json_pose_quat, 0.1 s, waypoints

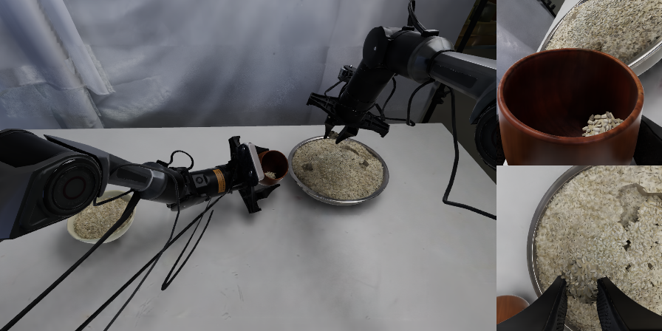R 527 -190 122, 30 16 -94, -35 -90 -27, 20. L 492 -49 56, 55 -78 -30, -73 -27 -63, 75. Camera 17 -12 495, 74 1 -67, 0 -100 -2
{"right": {"position": [0.527, -0.190, 0.122], "rotation": [0.111, -0.965, 0.197, -0.131], "gripper": 0.020}, "left": {"position": [0.492, -0.049, 0.056], "rotation": [0.066, 0.539, -0.602, 0.586], "gripper": 0.075}}

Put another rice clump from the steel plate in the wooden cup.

{"right": {"position": [0.461, -0.082, 0.122], "rotation": [0.233, -0.835, 0.494, -0.068], "gripper": 0.014}, "left": {"position": [0.492, -0.050, 0.057], "rotation": [0.064, 0.535, -0.605, 0.586], "gripper": 0.060}}
